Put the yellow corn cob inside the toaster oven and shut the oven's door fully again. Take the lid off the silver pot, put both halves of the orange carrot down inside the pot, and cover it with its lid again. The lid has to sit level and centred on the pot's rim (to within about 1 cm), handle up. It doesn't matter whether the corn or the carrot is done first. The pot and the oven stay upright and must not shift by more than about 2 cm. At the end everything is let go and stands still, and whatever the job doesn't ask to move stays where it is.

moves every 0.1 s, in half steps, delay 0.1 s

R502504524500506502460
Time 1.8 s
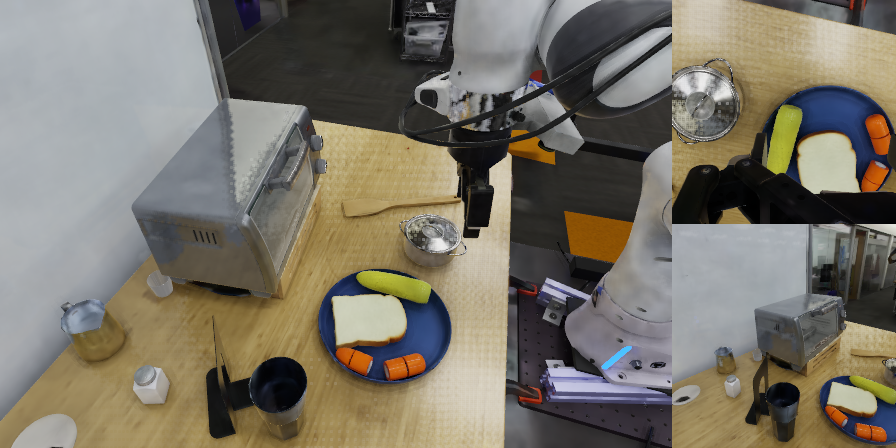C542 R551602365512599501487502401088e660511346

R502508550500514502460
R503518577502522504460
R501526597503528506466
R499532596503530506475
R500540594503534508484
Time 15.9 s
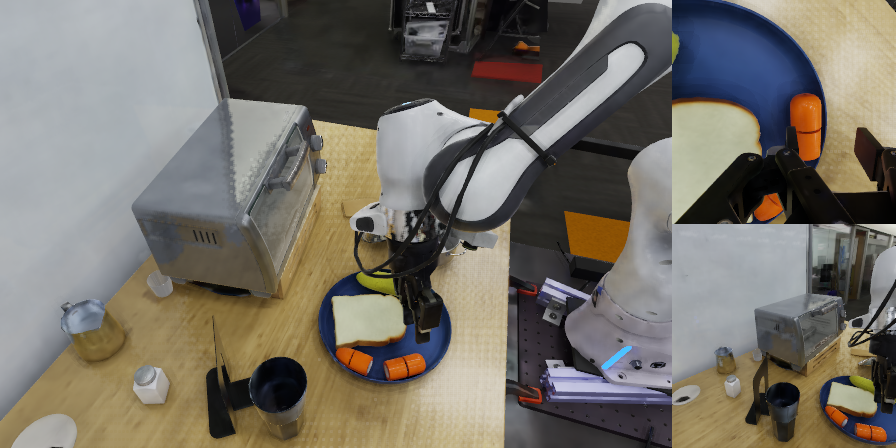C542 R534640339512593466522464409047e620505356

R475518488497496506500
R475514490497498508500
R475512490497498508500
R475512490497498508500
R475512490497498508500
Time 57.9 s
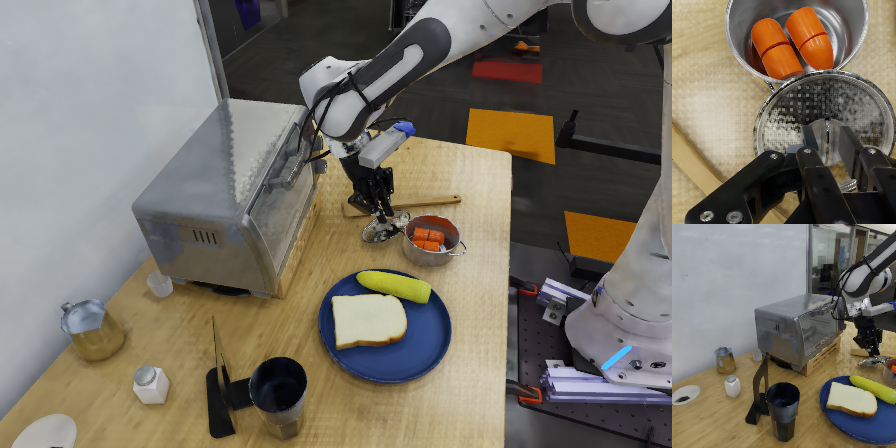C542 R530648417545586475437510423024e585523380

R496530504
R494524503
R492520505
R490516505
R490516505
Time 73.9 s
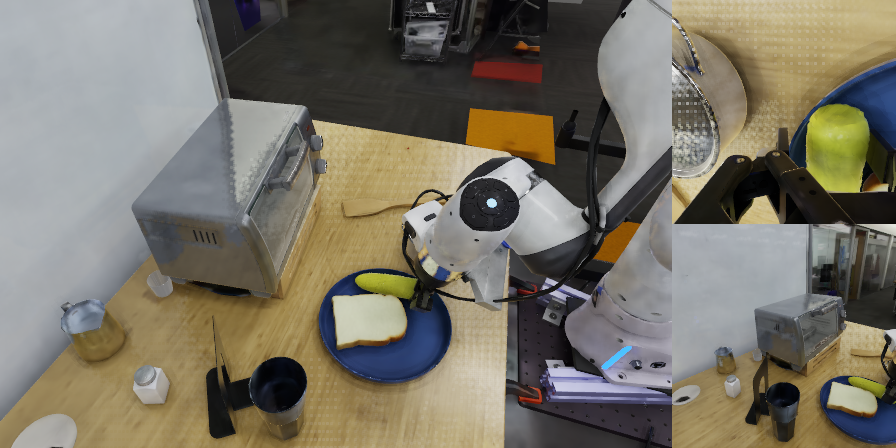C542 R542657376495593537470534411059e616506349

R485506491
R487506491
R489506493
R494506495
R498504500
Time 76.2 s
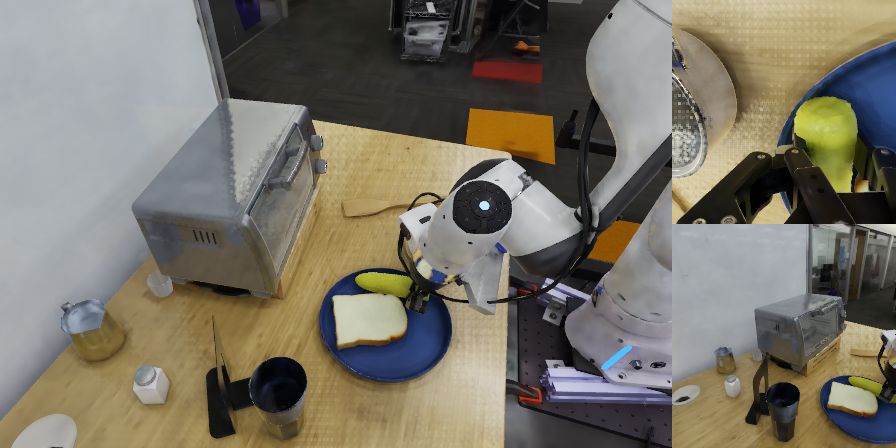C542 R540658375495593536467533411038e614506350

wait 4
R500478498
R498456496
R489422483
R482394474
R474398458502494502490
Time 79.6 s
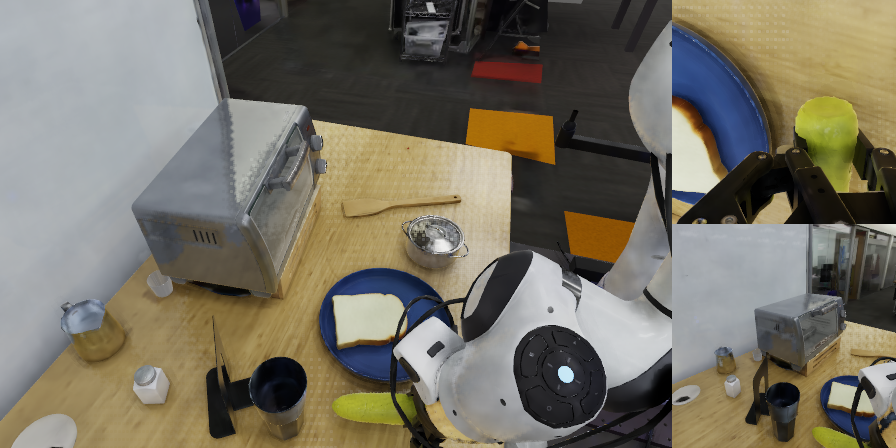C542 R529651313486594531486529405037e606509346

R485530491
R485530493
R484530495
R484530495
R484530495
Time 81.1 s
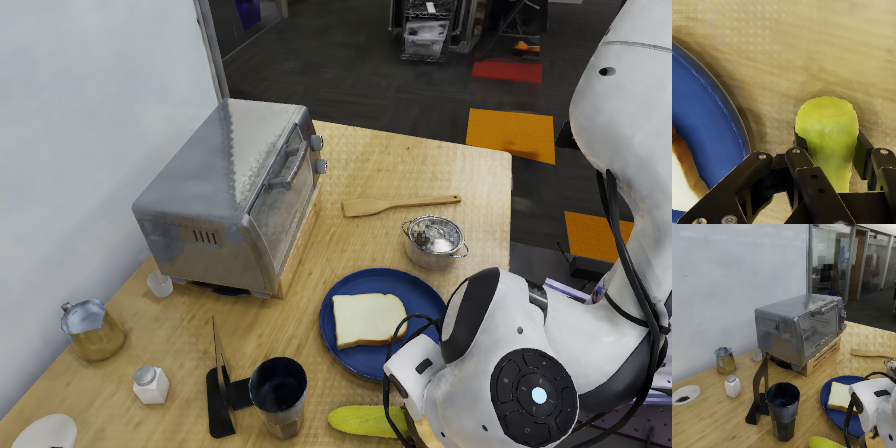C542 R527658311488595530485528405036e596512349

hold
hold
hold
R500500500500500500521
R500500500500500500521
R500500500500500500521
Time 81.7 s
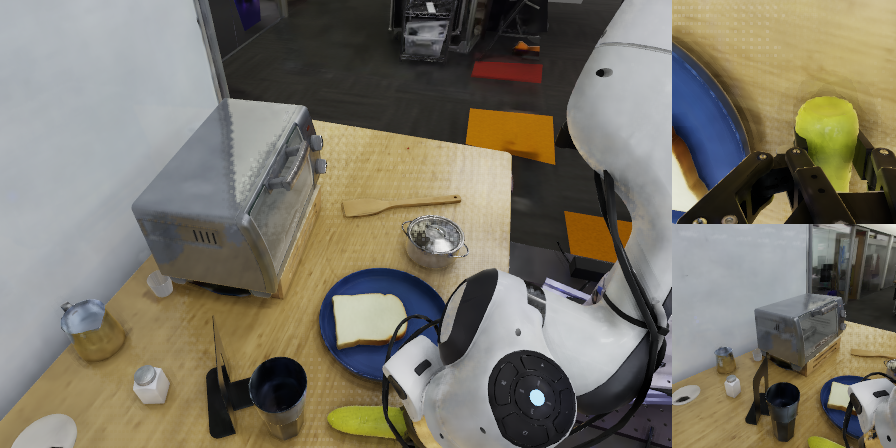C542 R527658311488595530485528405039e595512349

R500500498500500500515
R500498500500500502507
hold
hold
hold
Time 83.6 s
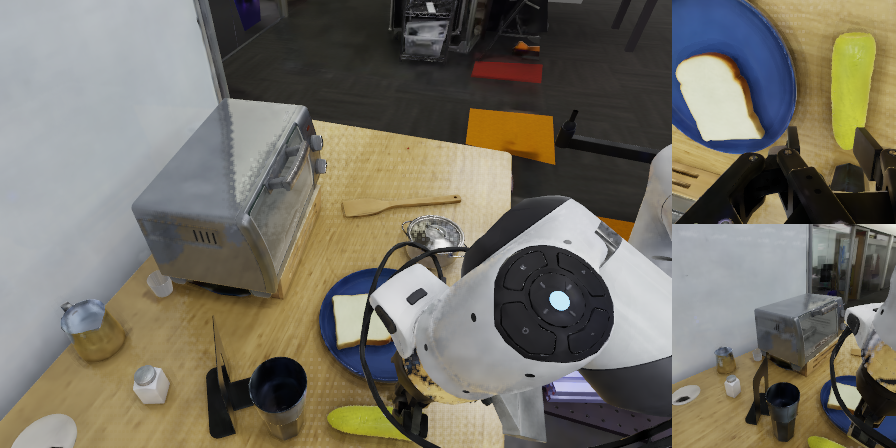C542 R521627317488594533482531406041e621506341

R453402600506502482463
R451408600504504480472
R449416602502504480481
R446420606502502480491
R449436596502500480500
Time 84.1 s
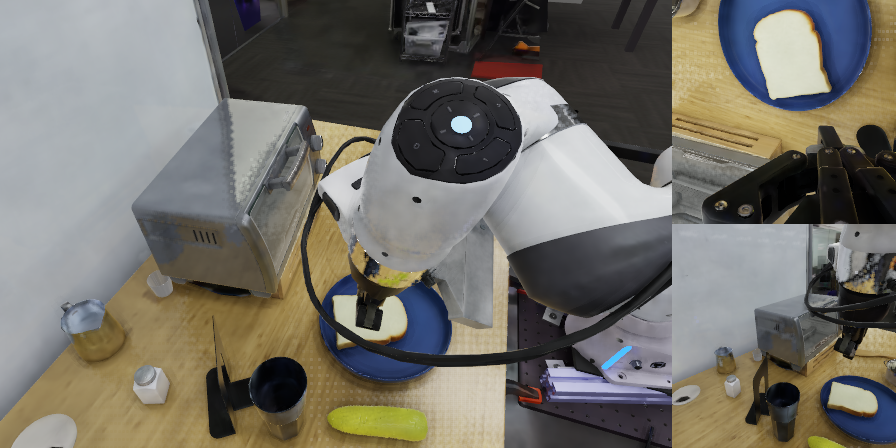C542 R510606337493592538480536409000e624506342

R452452586502500482500
R455464576502500482500
R467480551499498484500
R469482553499498484500
R467480559499498484500
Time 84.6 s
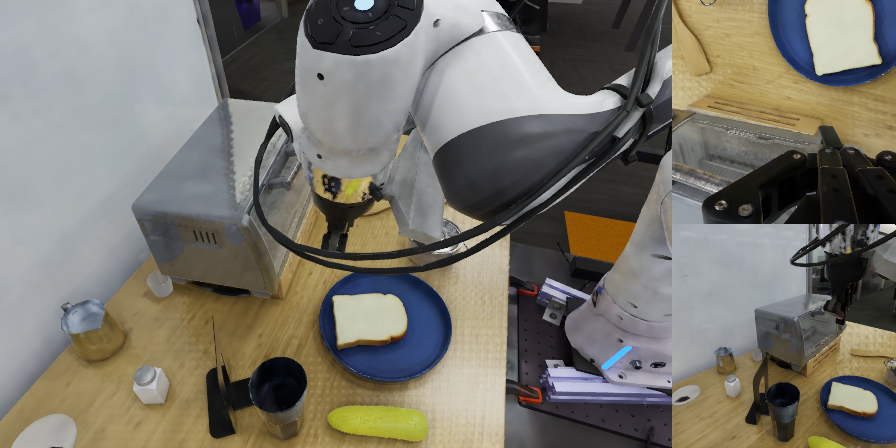C542 R502595352498591540479539410000e619506346

R464474571501500484500
R469482557499500484500
R466484561499500484500
R464486567499498484500
R461482577499498486500
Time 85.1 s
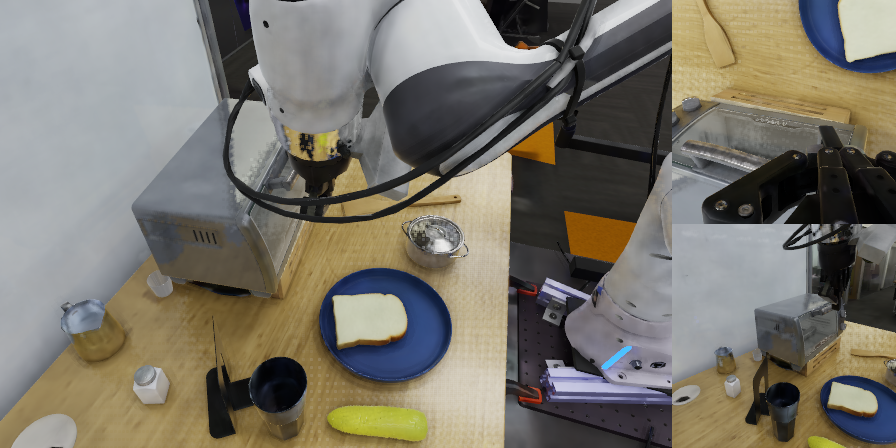C542 R496590364502590543479542412000e613507349

R468488561497498486500
R468490563497498486500
R466492569497498486500
R463490579497498486500
R470496564495498488500
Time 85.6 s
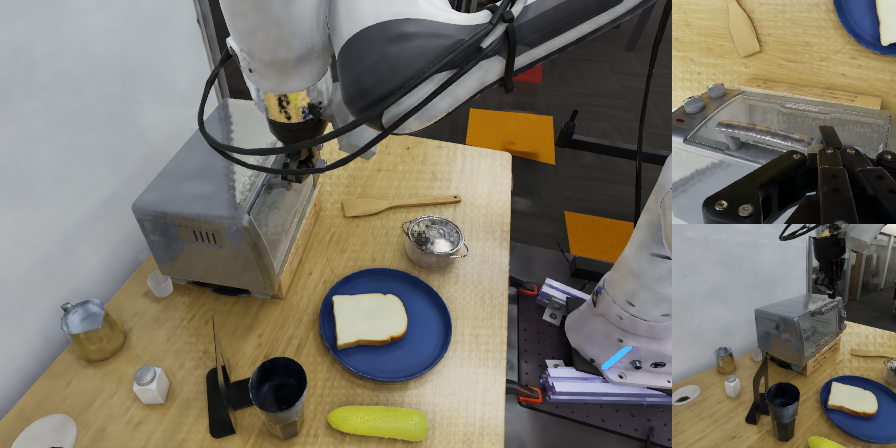C542 R491585377505589545480545413000e606508354

R468502567495498490500
R467506573495498490500
R465506583495498490500
R472508566495498490500
R472518564495496490500
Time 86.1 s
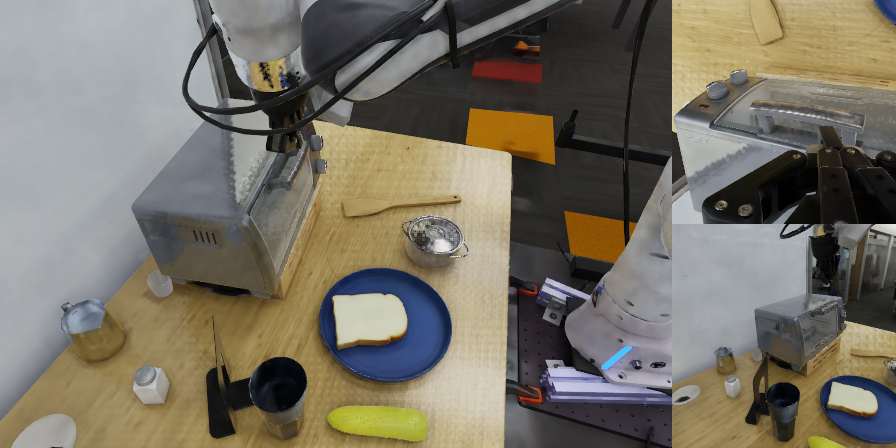C542 R485583391506589545479545413000e601510359

R475524558495496490500
R477526556495496490500
R479526552495496492500
R482524543495496492500
R485528531495496493500
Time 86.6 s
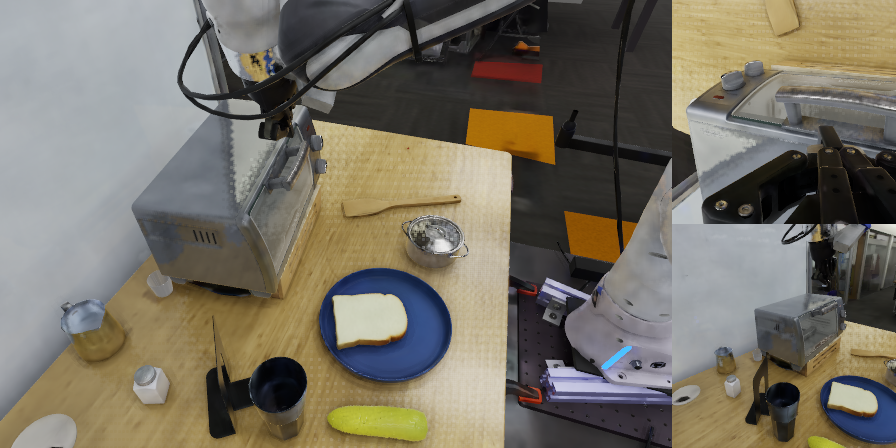C542 R481585401507589545479546413000e596512363

R486530523495496493500
R488532517495494493500
R488532517494494495500
R488532517494494495500
R488532517494494495500
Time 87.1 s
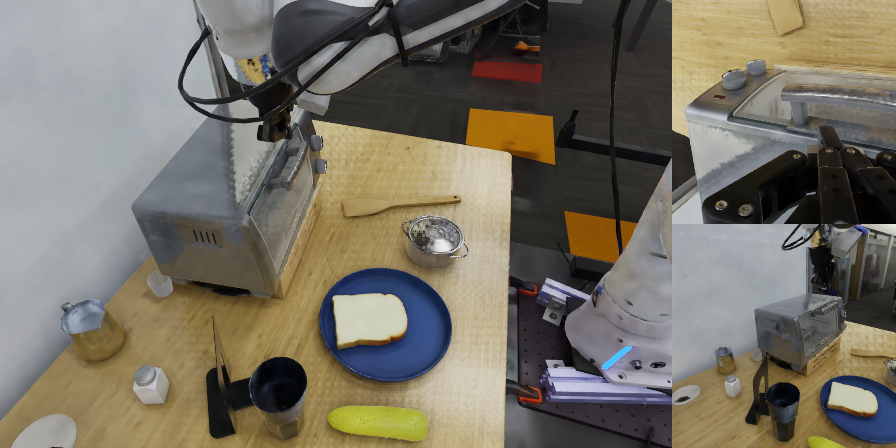C542 R480588404509589545480546413000e594514365

R491530515494494495500
R491526513494494495500
R493522511494496497500
R493518509496496498500
R493516509496496498500
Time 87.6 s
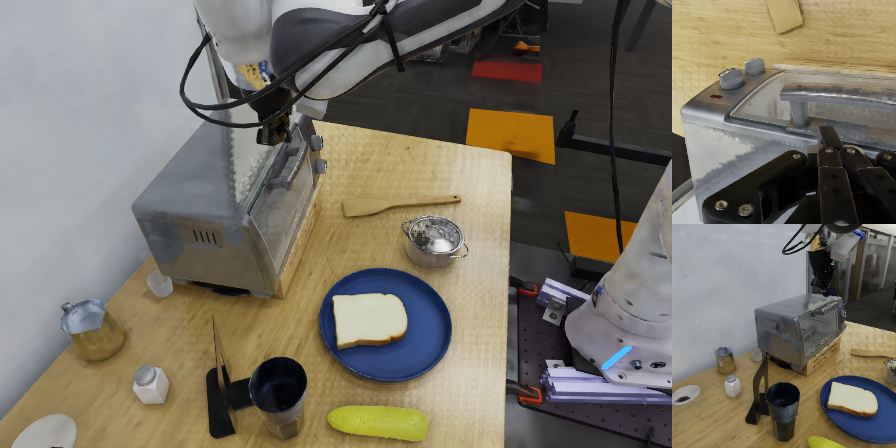C542 R480590405509589544480545413000e593514365

R495516508496496496500
R495516508496496496500
R495514506496496498500
R494510503
R496504500
R496500496
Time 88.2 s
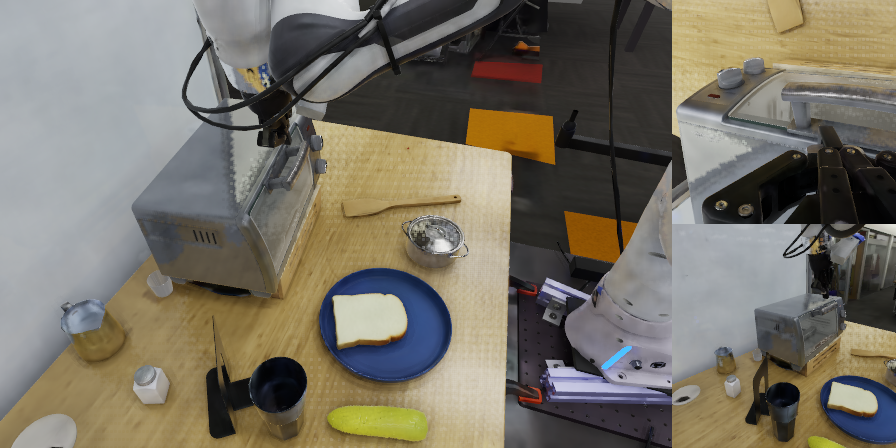C542 R479592406509589544482545412000e592515366

R499498494
R500498496
hold
hold
hold
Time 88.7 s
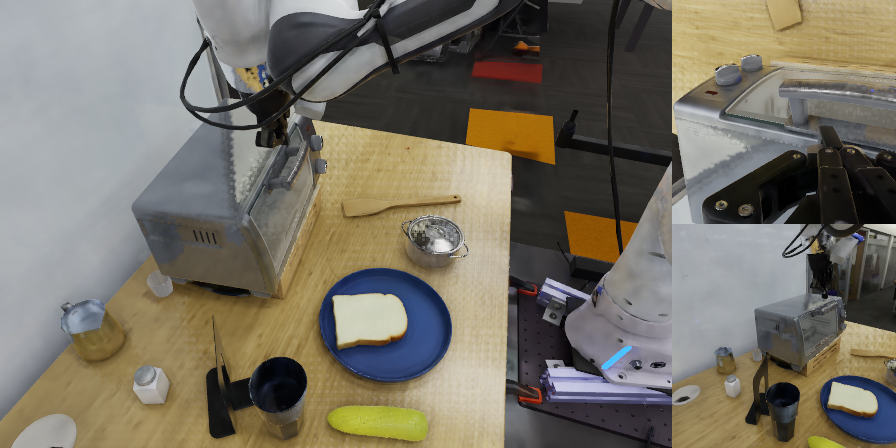C542 R478592406509590543482544412000e591515367

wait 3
R504516498
R506530499
R508540497498502498500
R508538499
R504536500
R502530500
R502528500
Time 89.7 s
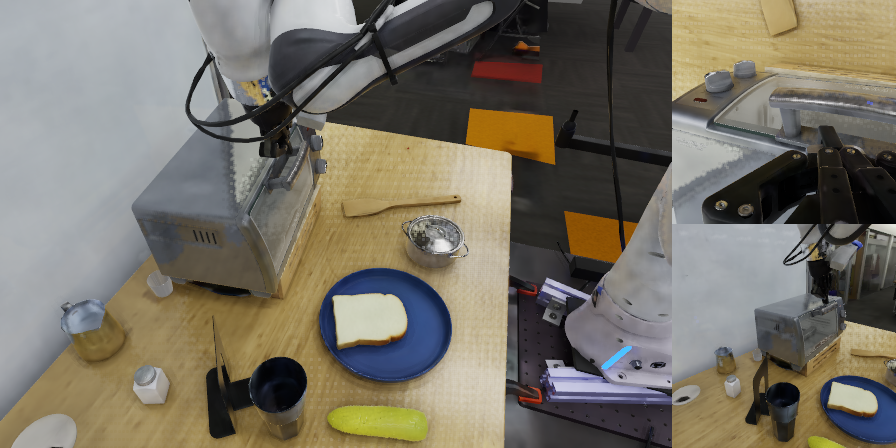C542 R479597406510590542484543411000e591516367

R502526500502504504500
R502526500504504504500
R502526502504504504500
R502522504504504504500
R502516504504504504500
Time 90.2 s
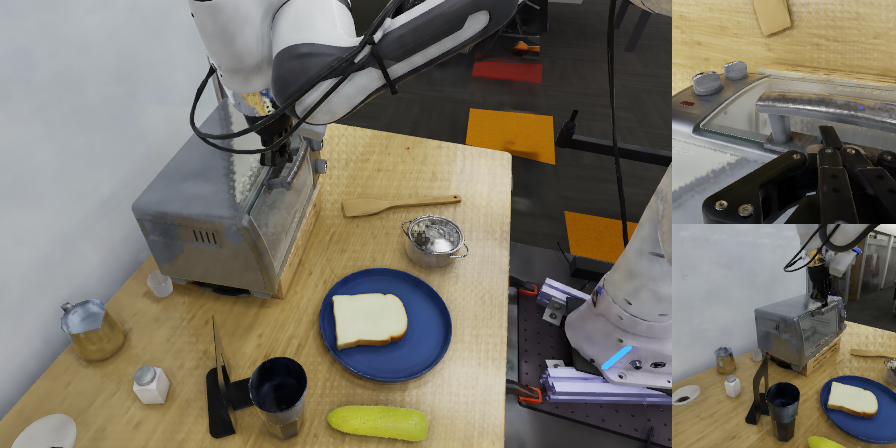C542 R479601405510590541483543411000e590516368

R503510506504504504500
R503506506504504502500
R503506506504504502500
R501504506504504502500
R501504506
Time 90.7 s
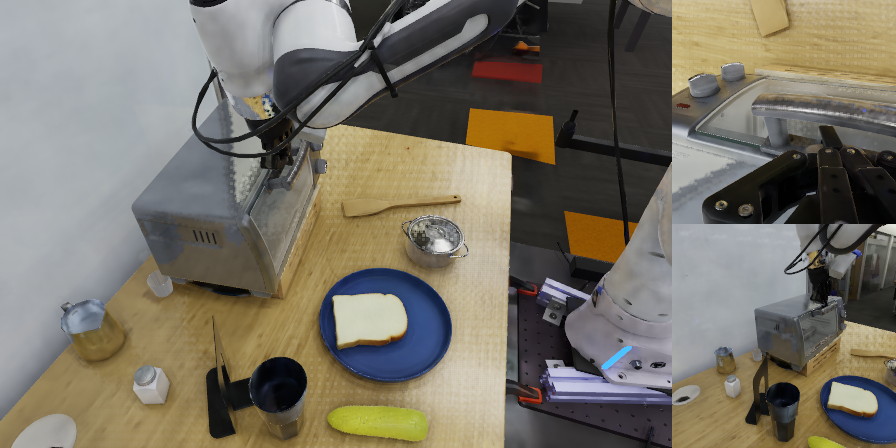C542 R479602405510590541483543411000e590516368

R502502504
hold
hold
hold
R500498496
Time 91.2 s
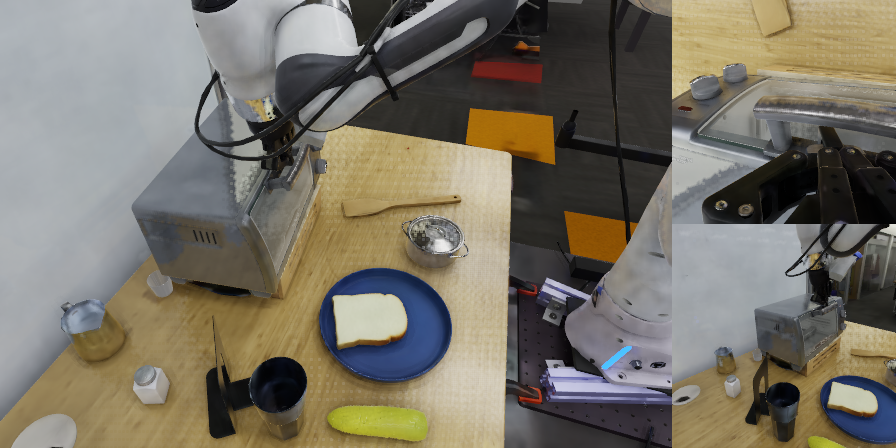C542 R480603406510590542481543412000e590516368

hold
hold
R502496500
R502496502
R502496502
R502498500
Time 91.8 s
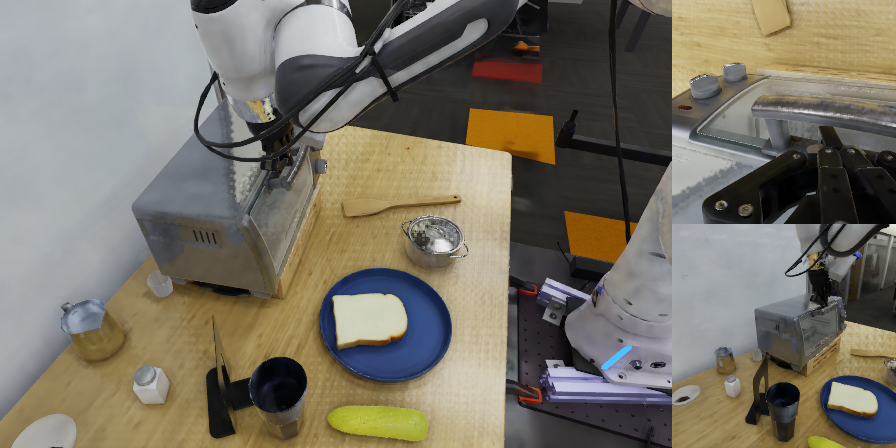C542 R479603406510590542481544412000e590516368

hold
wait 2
R521504494
R541506490
R566514486503498510500
R584520481504500520500
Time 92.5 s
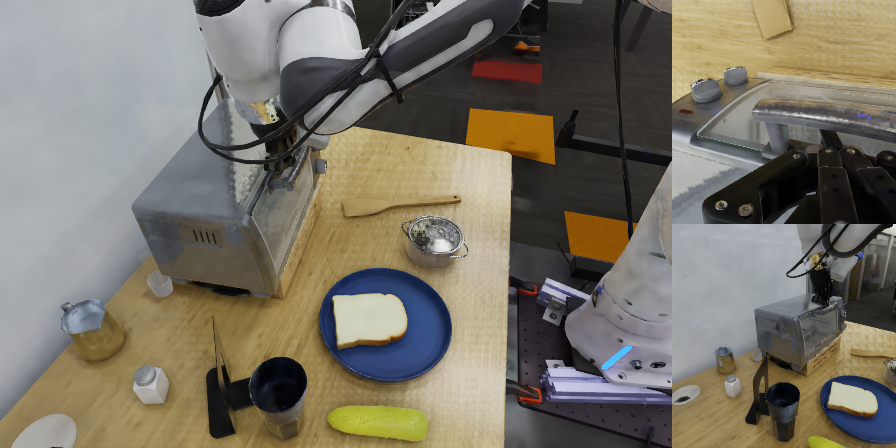C542 R481604405510590543482544412000e592515366

R580516485502502518500
R592522484504502524500
R594528482503502532500
R578524485502502526500
R584530485505504531500
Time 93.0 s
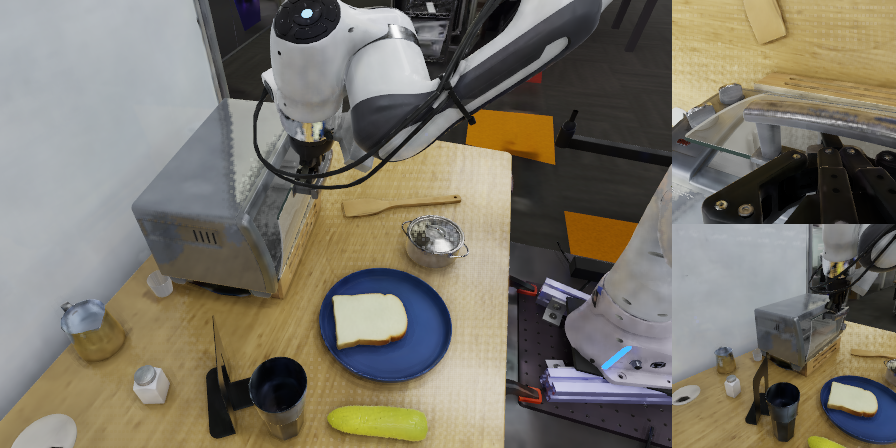C542 R492608403496589546476544413000e607508358

R580532485507502539500
R575540487510502547500
R579546489510502549500
R575550489510502547500
R567550490508502543500
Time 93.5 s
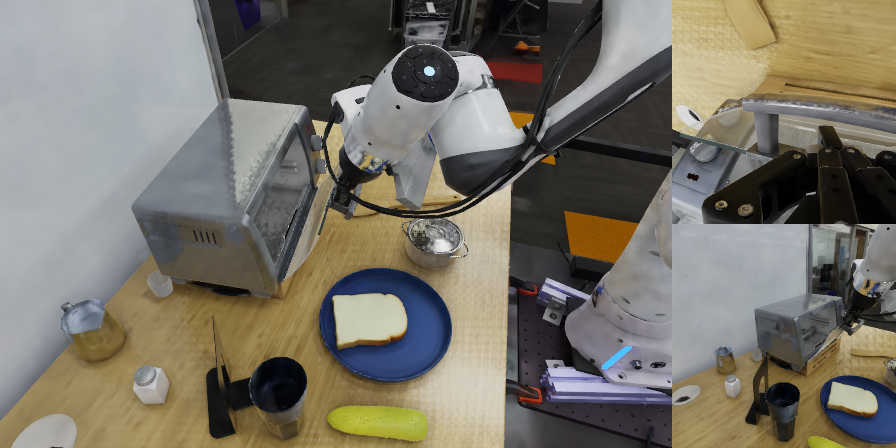C542 R505615400473582551465541416000e621505349

R551542490507502537500
R537530493505502533500
R522522498505502531500
R512516499505502531500
R504514500505502529500
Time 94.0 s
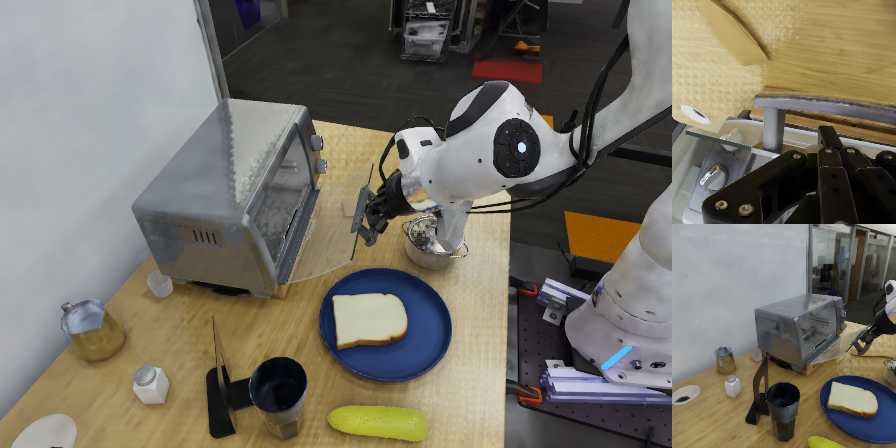C542 R516625398457572554456536417000e624506341

R498510500506502527500
R492506501506502525500
R484502503506502521500
R478500500506500519500
R476500500506500519500
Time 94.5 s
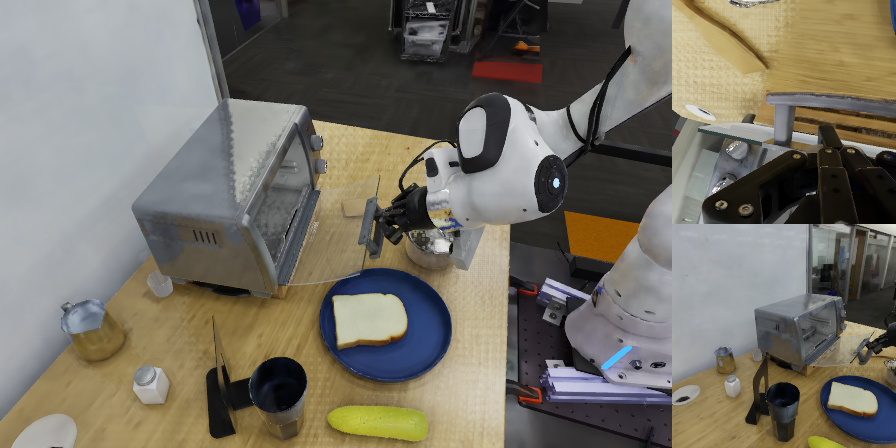C542 R521630397449566555452531418000e624506341

R476500500507500517500
R478502500507500517500
R476500502505500516500
R474496502505500514500
R470490503505500510500
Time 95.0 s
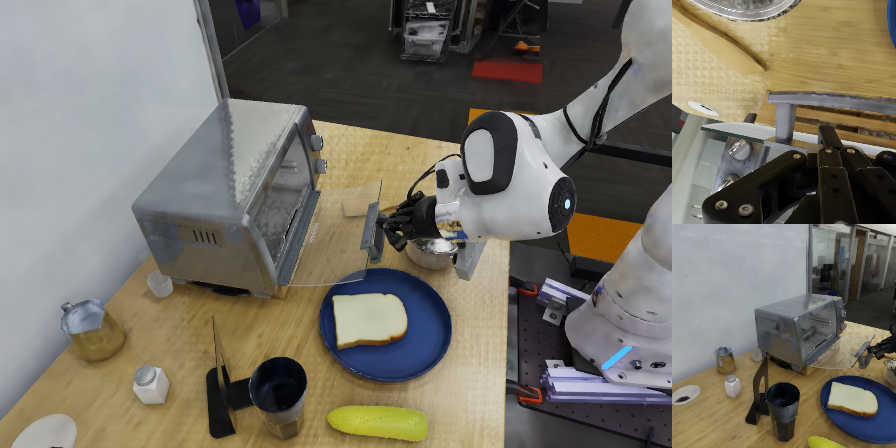C542 R523633397445561556449529419000e624506341

R468486503503498508500
R468484503503498508500
R468484503503498508500
R468484503503498506500
R470486503504498504500
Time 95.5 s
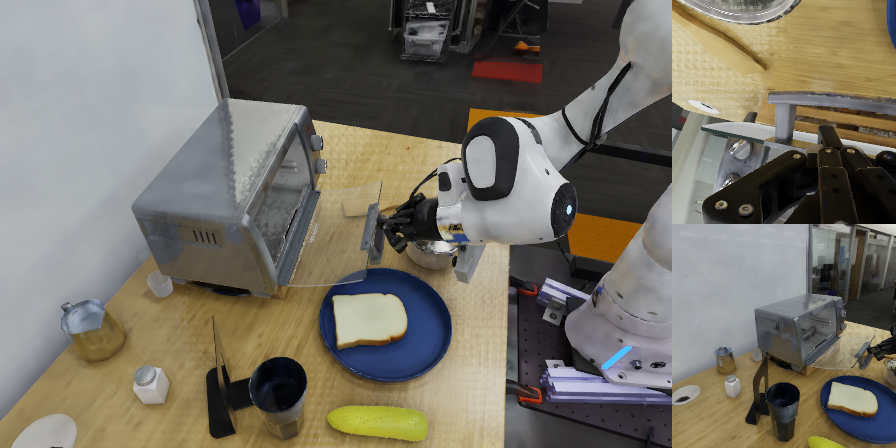C542 R523633397443560557449528419000e623506342

R476490502
R484494501
R494500499
hold
R504502498
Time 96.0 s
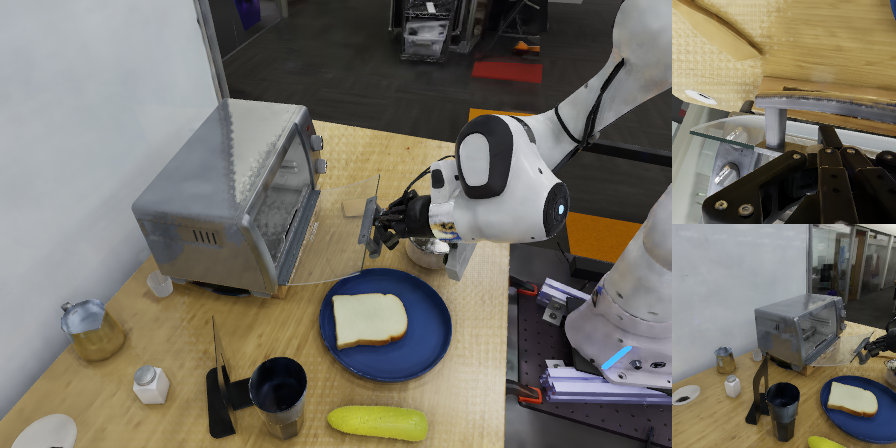C542 R519631397442558557448528419000e622506343

R504502498
R506502499
R510522499
R516542497
R520560498
R522576496498502502500
R518578496
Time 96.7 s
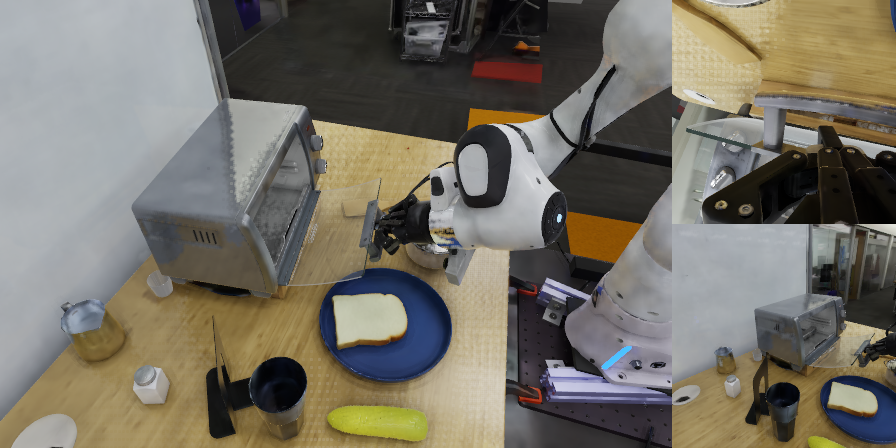C542 R519635397441557558450530419000e619506346

R514576495496504504500
R512556495496504504500
R521538492
R529522491
R535510491
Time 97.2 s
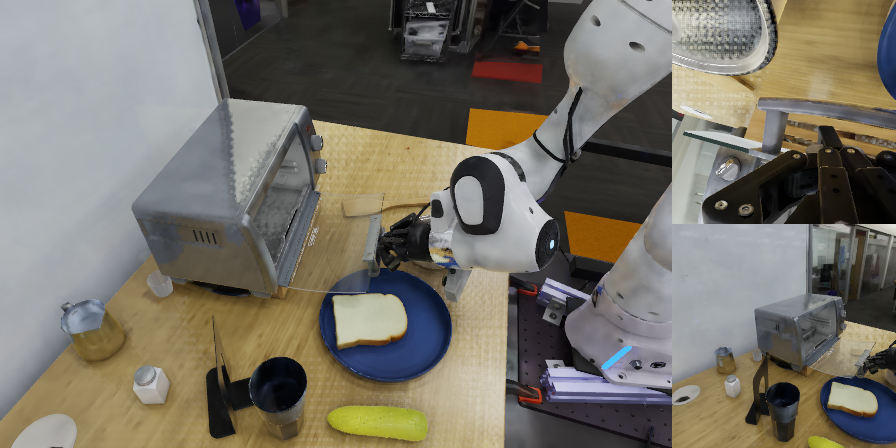C542 R521645397441557558449529419000e611507355

R537504491
R539500493
R539496495
R538492497
R543492496
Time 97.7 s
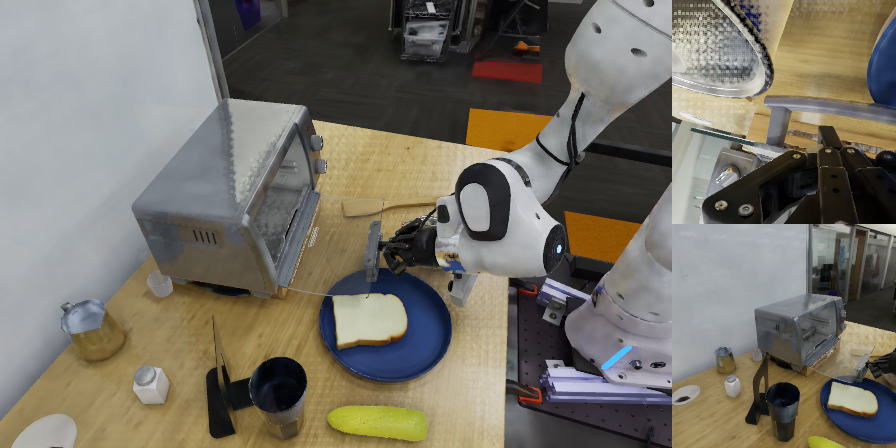C542 R524647396441557557449528419000e611507354

R540494498
R536496497
R532498499
R530500499
R528502498
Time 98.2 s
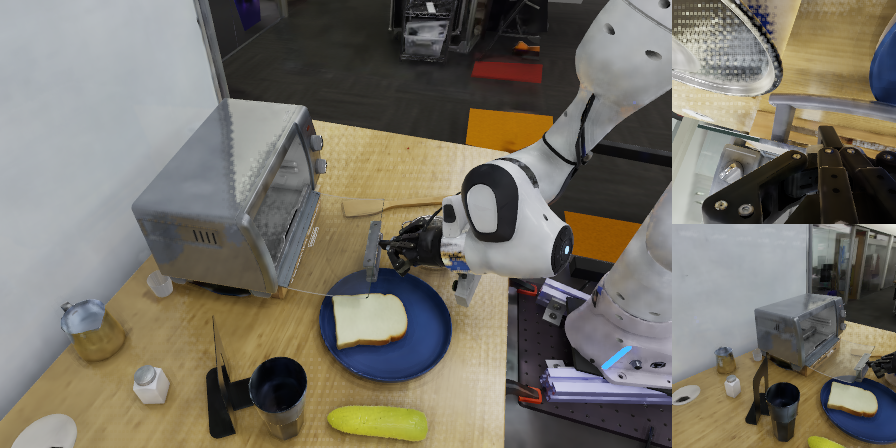C542 R525646395440556557449528419000e613506352

R528502498
R524500498
R516498499
R508498499
hold
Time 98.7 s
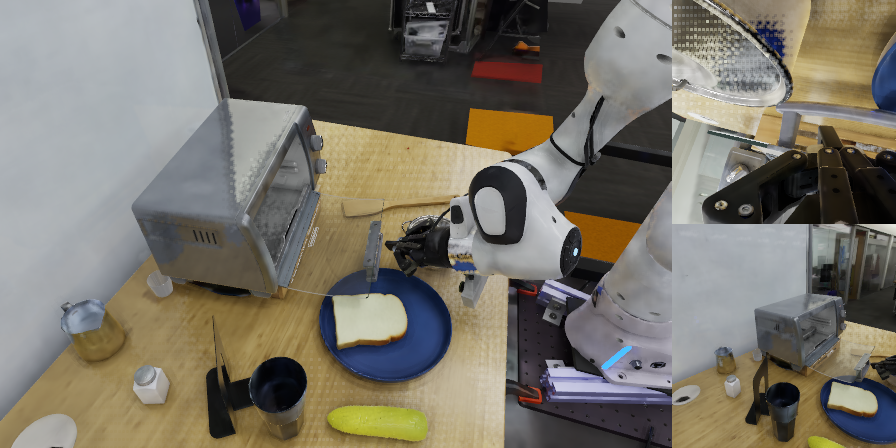C542 R529646395441556558448528420000e615506351

hold
hold
R498504500
R498504500
R498504500
R498504500
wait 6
R500504502
R502504502
hold
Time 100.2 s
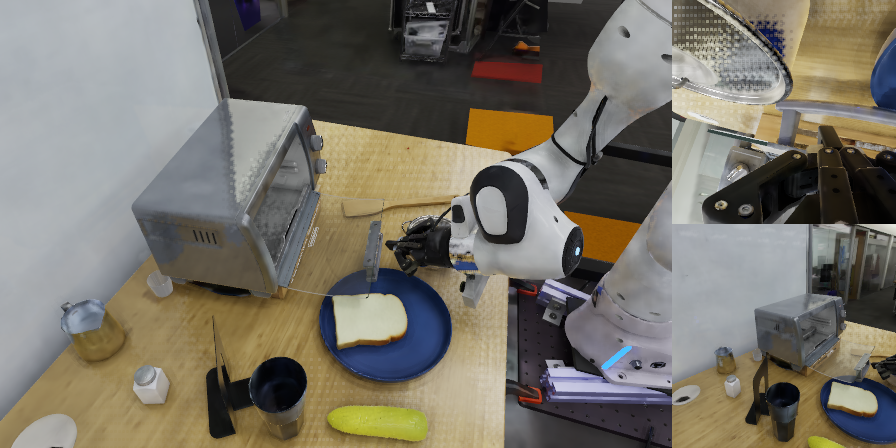C542 R529646395441556558448528419000e615506350

hold
hold
hold
hold
R509490487505496492540
R519480472507494487540
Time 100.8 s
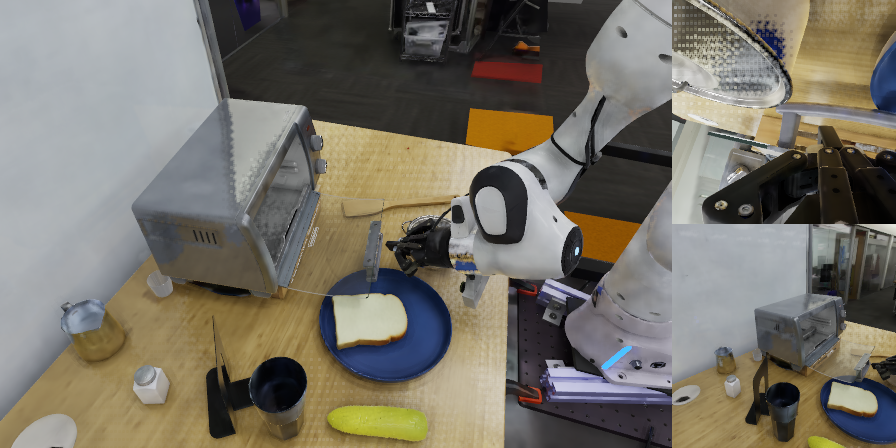C542 R529647395441557557448528419001e615506350

R517466447512492477540
R511452425516490473540
R503446422518488478539
R499446416518486478530
R501450416518486476521
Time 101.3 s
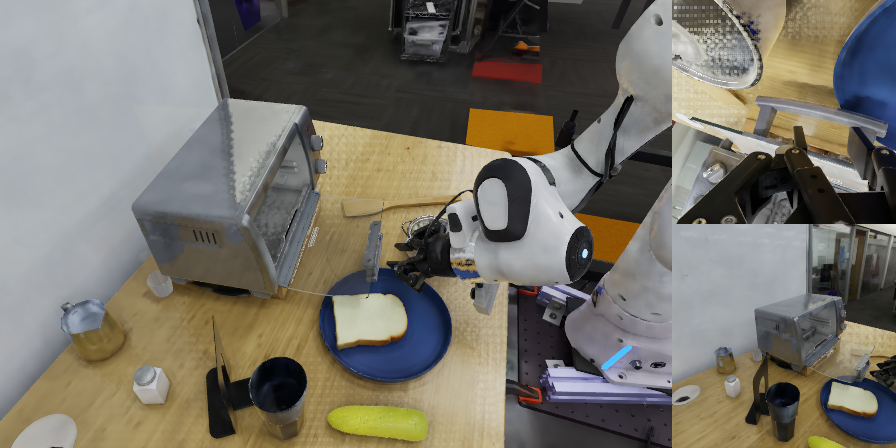C542 R530644384448564557458539418041e622506343

R504458428516488477513
R505462426512490479500
R507466424510490479500
R509472426510492479500
R509474420506490480500
